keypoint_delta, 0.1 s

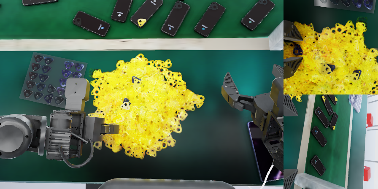R 231 731 216, -13 58 80, 99 0 17, 108. L -139 844 84, 16 98 10, 98 -14 -12, 38. Camera 870, -4 98 21, 100 4 0

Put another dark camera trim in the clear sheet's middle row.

L499503499509498502500501502
